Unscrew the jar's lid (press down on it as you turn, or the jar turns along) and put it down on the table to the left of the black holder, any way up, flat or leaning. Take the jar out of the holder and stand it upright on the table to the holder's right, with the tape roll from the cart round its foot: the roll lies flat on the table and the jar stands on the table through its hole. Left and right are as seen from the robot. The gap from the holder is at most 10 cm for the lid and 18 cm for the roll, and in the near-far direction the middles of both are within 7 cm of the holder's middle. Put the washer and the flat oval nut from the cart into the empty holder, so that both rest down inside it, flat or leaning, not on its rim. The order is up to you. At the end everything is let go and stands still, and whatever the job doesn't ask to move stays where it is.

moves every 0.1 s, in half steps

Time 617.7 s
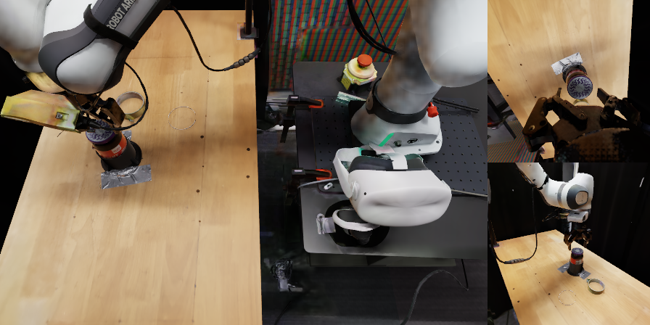C564 R421651342500600500403500524087e528536361

R492536495
R492522495
R491512493
R491508493
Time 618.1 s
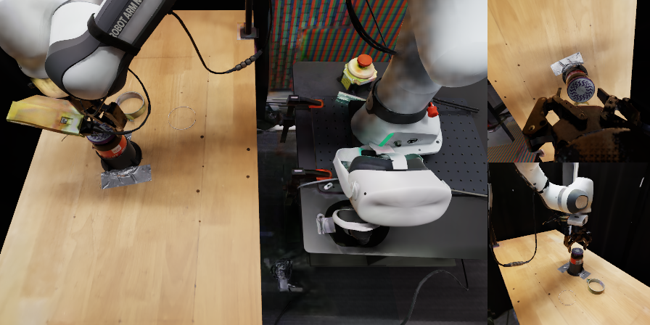C564 R421654342500600500403500524087e527537361

R492506495500500500460
R492506495500500500460
R492506495500500500460
R492506495500500500460
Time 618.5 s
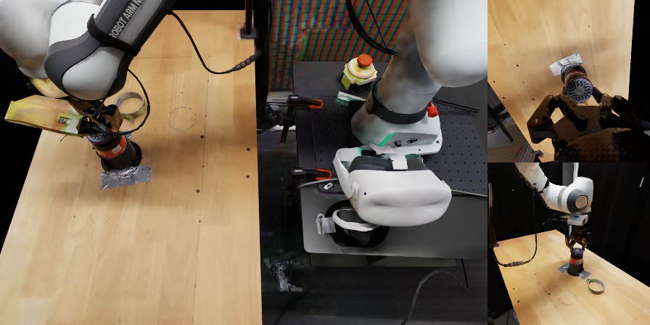C564 R420653342499600500403499524066e527537361

R498508497501500497460
R498508497501500497460
R498508497501500497460
R498508497
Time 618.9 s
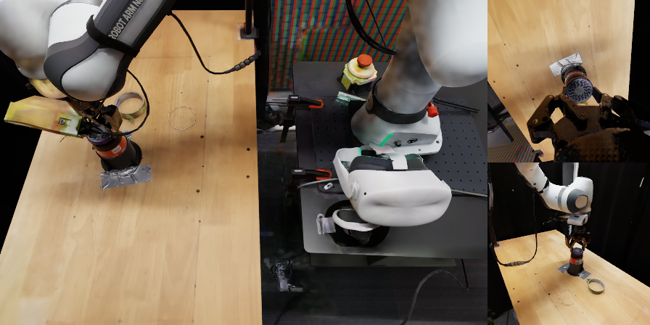C564 R420653342500600500403500524066e527537360

R498508497
R499508498
R499508498
R499508498
R499508498
R499508498
R499508498
R499516498
R499522498
R499524498499492498490
R499524498499484498490
R499524498499456498490
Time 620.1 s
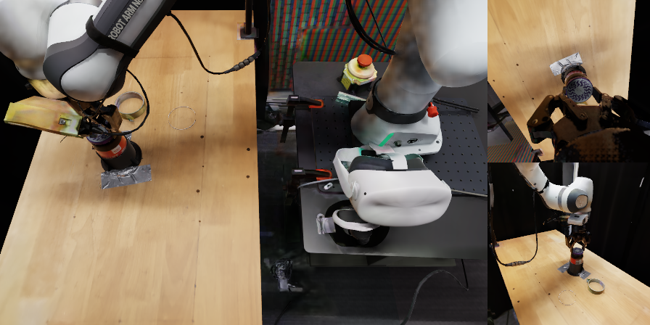C564 R420653342500600501402500521066e527537360

R501524497499430498490
R501524497499400498490
R501522497496382498490
R501520497496370498490
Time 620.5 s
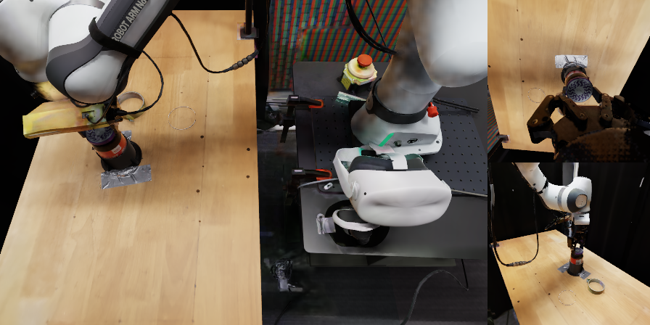C564 R420653342500600502403500474066e527538361

R500520500495364496490
R502518499496362498490
R501516497496360498490
R501514497496368498490
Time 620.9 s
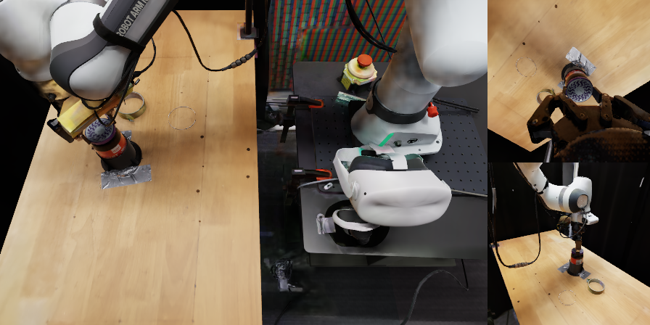C564 R420653342500600502441502419066e526538365

R502512496495376496490
R502508496496402498490
R503504498496424498490
R505492497496450498490
